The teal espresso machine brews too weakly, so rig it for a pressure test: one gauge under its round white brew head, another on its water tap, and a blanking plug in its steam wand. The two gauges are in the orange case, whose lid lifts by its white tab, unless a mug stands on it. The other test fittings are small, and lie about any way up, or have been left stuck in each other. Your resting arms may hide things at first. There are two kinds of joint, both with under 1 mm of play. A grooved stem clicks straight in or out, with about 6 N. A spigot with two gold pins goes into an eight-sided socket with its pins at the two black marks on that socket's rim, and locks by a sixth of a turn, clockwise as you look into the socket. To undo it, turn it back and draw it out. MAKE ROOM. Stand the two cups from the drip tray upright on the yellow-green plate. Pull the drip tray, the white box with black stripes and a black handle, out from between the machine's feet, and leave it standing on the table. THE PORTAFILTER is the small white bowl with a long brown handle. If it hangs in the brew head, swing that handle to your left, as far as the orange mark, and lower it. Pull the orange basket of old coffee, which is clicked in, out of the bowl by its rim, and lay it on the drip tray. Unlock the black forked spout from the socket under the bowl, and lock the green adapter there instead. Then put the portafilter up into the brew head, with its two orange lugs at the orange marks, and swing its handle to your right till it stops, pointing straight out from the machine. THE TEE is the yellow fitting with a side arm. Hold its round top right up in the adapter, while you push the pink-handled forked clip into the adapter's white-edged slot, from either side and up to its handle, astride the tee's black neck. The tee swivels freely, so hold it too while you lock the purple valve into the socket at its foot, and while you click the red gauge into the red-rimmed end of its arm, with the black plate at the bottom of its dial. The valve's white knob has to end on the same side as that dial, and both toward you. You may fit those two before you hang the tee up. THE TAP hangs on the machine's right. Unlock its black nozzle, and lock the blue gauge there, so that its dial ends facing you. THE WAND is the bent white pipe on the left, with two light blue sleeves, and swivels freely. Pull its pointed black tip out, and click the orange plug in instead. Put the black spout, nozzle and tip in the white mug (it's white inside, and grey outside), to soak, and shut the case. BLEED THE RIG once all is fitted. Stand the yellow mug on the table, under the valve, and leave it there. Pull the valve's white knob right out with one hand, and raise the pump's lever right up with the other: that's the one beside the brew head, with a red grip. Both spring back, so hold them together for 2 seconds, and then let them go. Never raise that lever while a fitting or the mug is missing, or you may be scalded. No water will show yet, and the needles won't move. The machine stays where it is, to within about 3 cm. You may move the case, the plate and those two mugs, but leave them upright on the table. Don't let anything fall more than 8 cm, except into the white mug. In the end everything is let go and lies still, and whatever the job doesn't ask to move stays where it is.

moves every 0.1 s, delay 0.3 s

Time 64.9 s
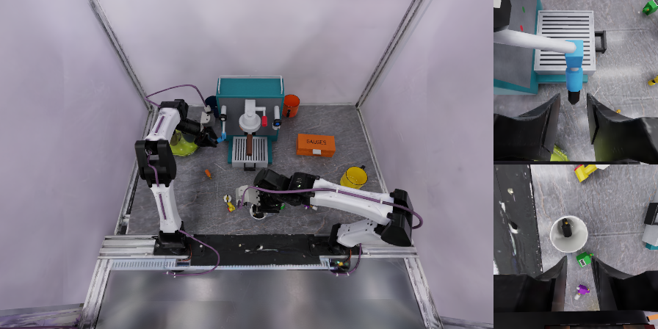C560 R510702324453587513496483598035 L462703396586550496496499400030

L500502501500500500485
L500502501500500500485
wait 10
L504501499501491501490
L508501497501483501490
L511501498502475503490
L510500502502471507490
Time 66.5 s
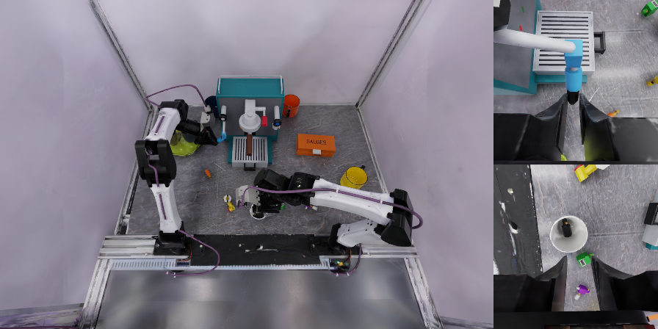C560 R510702324453587513496483598035 L463703395588548496498496400015

L512501502499469507490
L513501503497467506490
L509501504496474505490
L504501504496482504490
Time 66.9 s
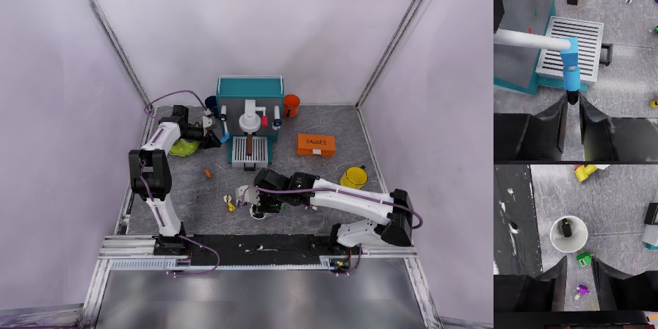C560 R510702324453587513496483598035 L466703393587546515517501401015

L500501504497489503490
L500502504499493503490
L500502504501495504490
L500502504502496505490
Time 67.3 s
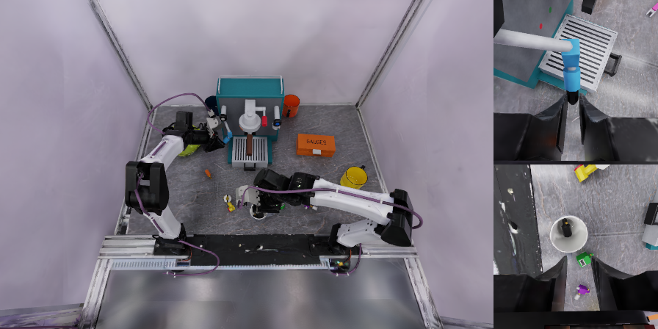C560 R510702324453587513496483598035 L469703393582548531536498407015

L500502504502496505490
L500502504502496505490
R481499514504509509464 L500501503501498503490
R461498527508518518464 L499500501501499502490
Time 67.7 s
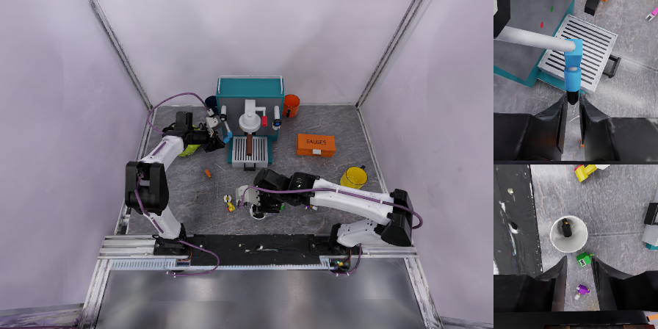C560 R510702324453587513496483598035 L469703393582548532538496408015

R448494542512527526477
R444496551512531529500
R447497557512533530500
R449493562513534531500
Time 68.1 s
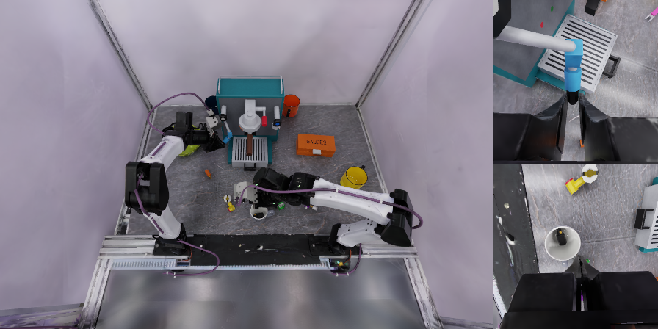C560 R504700328446581521505478597000 L469703393582548532539495408015

R454489567514536533500
R459487571515537535500
R467487573515537536500
R474488574516537537500
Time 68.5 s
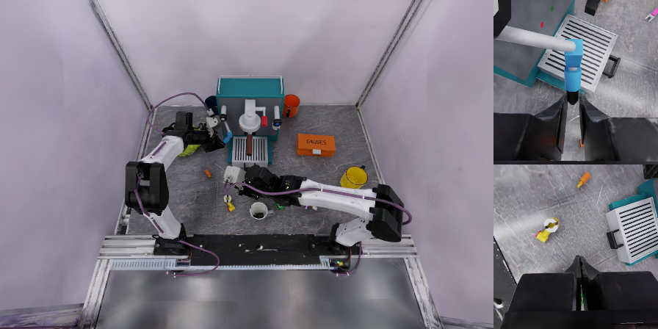C560 R489698342436561547537471588000 L469703393582548532539495408015

R483488569515534534500
R489486562514531532500
R495481553512526529500
R497474547511523527500
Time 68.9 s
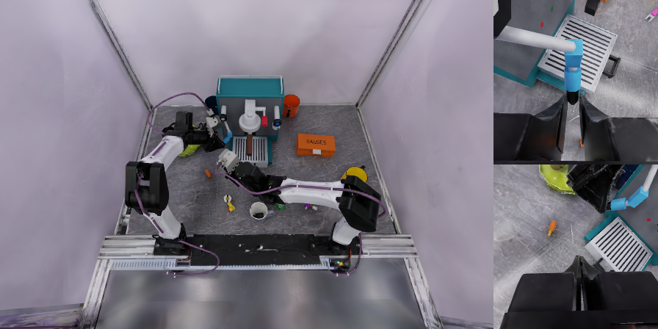C560 R478697362442534574570475567000 L469703393582548532539495408015

R500474542510520525500
R502480539509518522500
R503490527506513515500
R504498516503508510500
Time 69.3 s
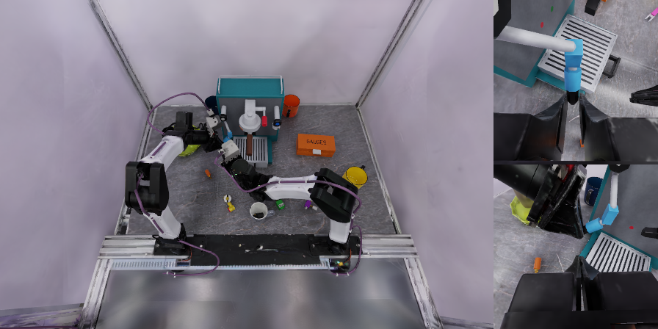C560 R475695377455513589588486546000 L469703393582548532539495408015

R503501507501504506500
R501501503500502504500
R501504503500502503500
R501505503500502502500
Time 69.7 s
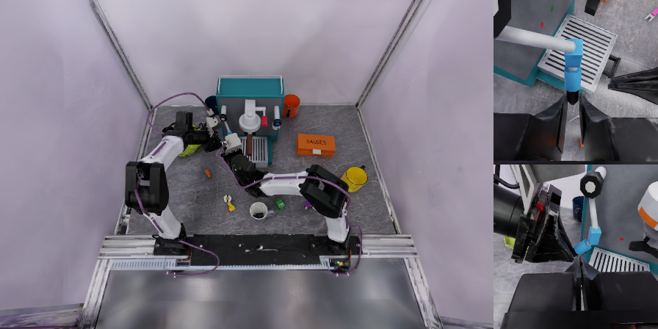C560 R475690385465502594593495535000 L469703393582548532539495408015

R501506503
R500507502
R500506501
R500503500
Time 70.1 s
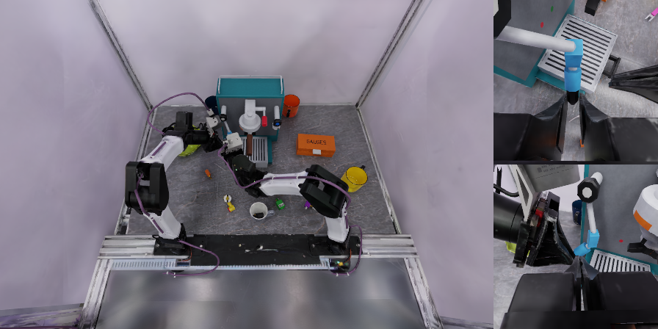C560 R475689385466500594594498534000 L469703393582548532539495408015

hold
hold
hold
R498500508 L500500501501499501490
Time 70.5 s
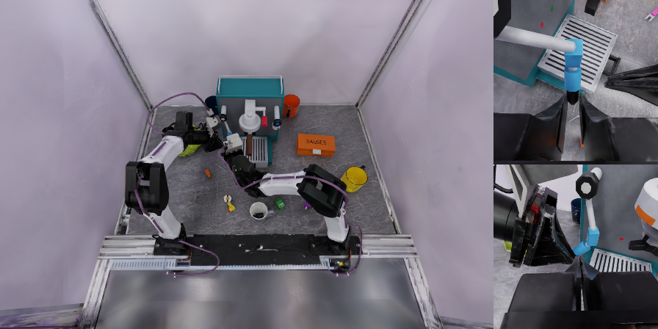C560 R475691386467500594594498533000 L469703393582548532539495408015

R497499516 L500499500500500500490
R496499522
R495500523500500500500
R494502515
R492504511499497498500
R492504508499497497500
R492503509499497497500
